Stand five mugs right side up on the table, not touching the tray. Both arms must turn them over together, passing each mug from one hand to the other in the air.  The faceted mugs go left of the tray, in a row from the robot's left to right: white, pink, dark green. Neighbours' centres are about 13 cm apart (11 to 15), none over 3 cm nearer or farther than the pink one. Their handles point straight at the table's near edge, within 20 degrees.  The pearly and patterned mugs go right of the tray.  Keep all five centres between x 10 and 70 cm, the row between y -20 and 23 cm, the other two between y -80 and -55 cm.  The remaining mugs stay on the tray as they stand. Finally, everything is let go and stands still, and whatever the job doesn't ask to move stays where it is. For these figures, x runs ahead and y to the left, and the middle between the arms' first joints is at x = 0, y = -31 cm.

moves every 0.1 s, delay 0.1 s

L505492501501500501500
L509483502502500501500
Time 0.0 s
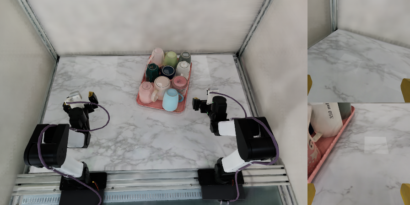C560 R572722390493548587600501507093 L415706383472514595594487530093

L518476503501502502500
L526470504501504503500
L540470508499510504500
L550475509496514506500
L560490512490520509500
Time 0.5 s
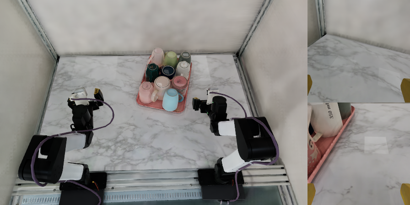C560 R572722390493548587600501507093 L426697384481512597597487520093

L564501514486524512500
L567505515486528514500
L571503514487531514500
L575503513487533514500
L577501511488535514500
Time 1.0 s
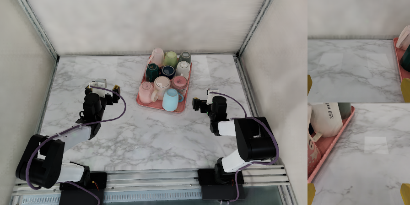C560 R572722390493548587600501507093 L450694391510524597600499490093

L577500510488536514500
L576501508488536514500
L576502507488536513500
L577503504488537513500
L574505502488537513500
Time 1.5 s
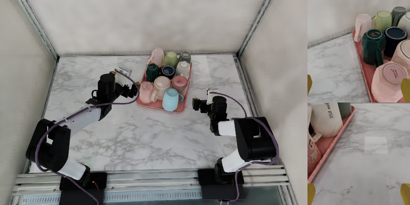C560 R572722390493548587600501507093 L478691399543538582587508451093

L570506500488537513500
L555509500487536513500
L540513500487535513500
L528518494486535513500
L522522487486537513500
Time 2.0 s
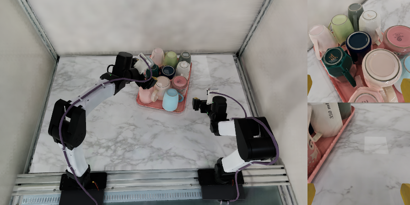C560 R572722390493548587600501507093 L502689407565553554558511419093

L514524483486536512500
L508524481486535512500
L504523478486532511500
L502521477486528509500
L498518475487522507500
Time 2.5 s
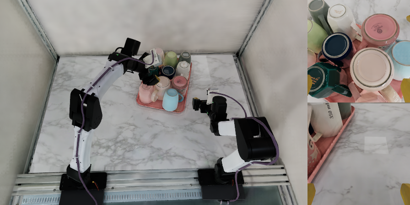C560 R572722390493548587600501507093 L509693408571566522522509403093

L496516475488516506500
L494512477490511504500
L495509482491507502500
L496507486492505501500
L498506490494503500500
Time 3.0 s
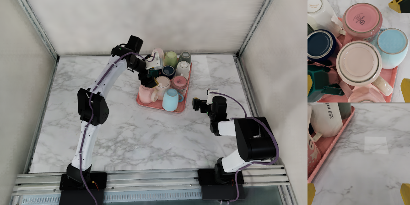C560 R572722390493548587600501507093 L509696404569572508507504400093

L499507492494503499500
L498507492494502499500
L499507492494502499500
L498507493494502499500
L498507493494502499500
L498507493494502499500
L498507493494502500500
L498507493494502500500
L498507494495502500500
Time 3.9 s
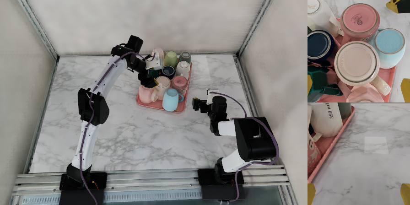C560 R572722390493548587600501507093 L509696404569572506506503400093

L499505495496501499500
L499503496497501499500
L499504496497501499500
L499503496497501499500
L499503497497501499500
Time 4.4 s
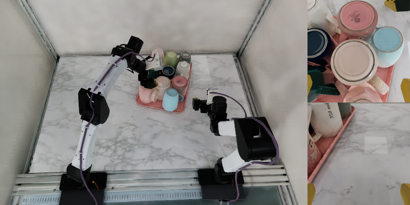C560 R572722390493548587600501507093 L509697403569572505506501400093

L499502497497501499500
L499502497497501499500
L499502497497501499500
L499502497
L499502497
L499502497
L499502498
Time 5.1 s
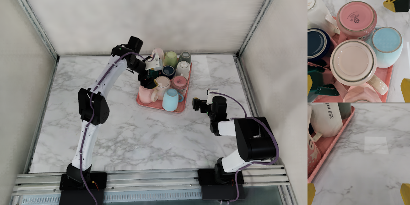C560 R572722390493548587600501507093 L509697403570572504505500400093

hold
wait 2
L502509502499499500500
L503517504497498499500
L512529502497500498500
L521538501498501496500
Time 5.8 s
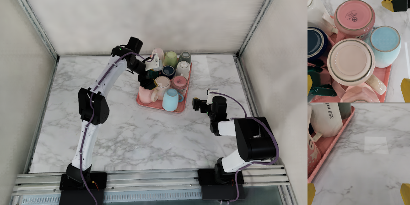C560 R572722390493548587600501507093 L509699402570571502505498400093

L524541504499501496500
L524538507501500495500
L526530507503499497500
L525525505503499499500
L523516504503499499500
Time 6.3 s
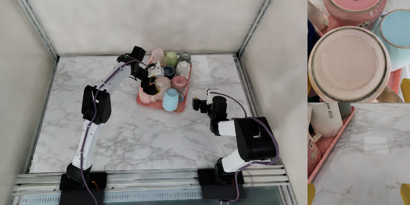C560 R572722390493548587600501507093 L513713404571570500504495400093

L519513502
L514509501
L510508501
L504501504502498500500
L500495508502498498500
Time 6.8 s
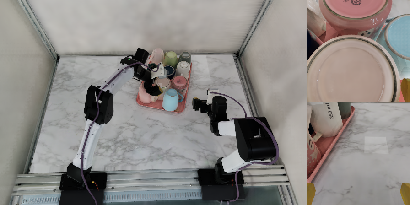C560 R572722390493548587600501507093 L516715404572569500503497400093

L500496507502498498500
L502496506502499499500
L502496505
L502496505
L502497504
L502497504
L502497504
L502498504
L502498504
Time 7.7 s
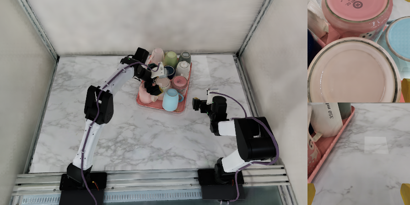C560 R572722390493548587600501507093 L516715405573569501503498400093

L501499503
L501500503
L501500502
L501500502
L501500502
L501500502
L501500502
L501500502
L501500502
L501500502
L501500502
L501500502
L500500502
L501500502
L501500502
L501500502
L501500502501499499460
L501500502501499499460
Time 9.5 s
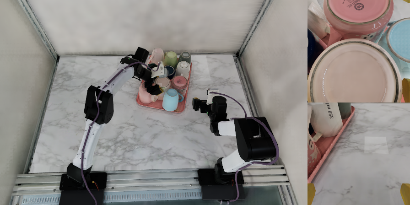C560 R572722390493548587600501507093 L517714405573568501504498400089

L500500501500499499460
L500500501501499500460
L500500501501499500460
R499489502501500501500 L499476506505501494490
R497479504502499502500 L498452510508502489490
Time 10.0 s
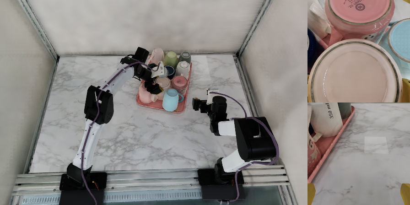C560 R572723390493548587600501507093 L517714405573568502504498400085

R500463504503500502500 L495430509510502487490
R502448505504501502500 L494409506512503486490
R500439503503501506500 L492393502512503482490
R496441499499500510500 L489384497511503480490
R491453495496499517500 L485384496508503475490
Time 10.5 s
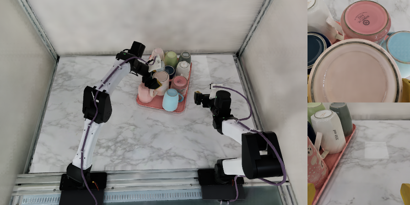C560 R572706392492543590600503507093 L514704408577564503505498400085

R488463492494498523500 L482379495507502472490
R484471492494497530500 L485381494502500470490
R480471494496496535500 L489384492499499469490
R477476493496496539460 L501395491493498469490
R475480491496496540460 L510406489489499470490
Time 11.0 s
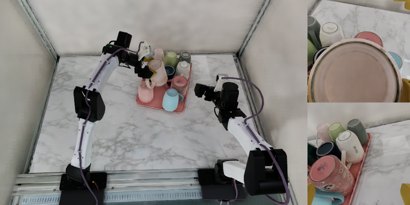C560 R567693390478543588594532509084 L507686412589546505512487402085

R470476491496495541474 L519417484484500471490
R466471491497494541494 L525423481482501473490
R467466492499494542500 L522422480481501474490
R470462493501495542500 L520415481484501473490
R470468495500496542500 L516409482486499472490
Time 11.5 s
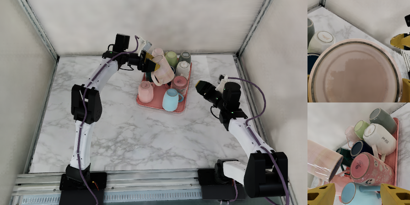C560 R558688388457535583569572506049 L511683414596527505519448417085

R471473498498496541500 L512405484487497472490
R475468500500498541500 L510409484486497473490
R478464502501500541500 L510414483484498473490
R479461500503500540500 L509421481483499474490
R480458499504499540500 L509427480482499475490
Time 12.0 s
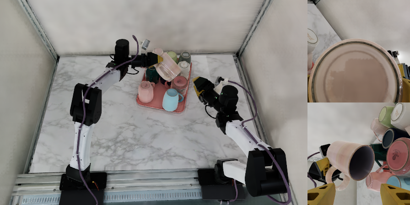C560 R548682386444516581527596500049 L515679415599507509511415448085

R485460499505500535500 L508434482485499477490
R489462499505501531500 L507442485488498480490
R494467499505501524500 L505451490493497484490
R498472499505502518500 L504462495496496487490
R502481500504502512500 L503465497502495489490
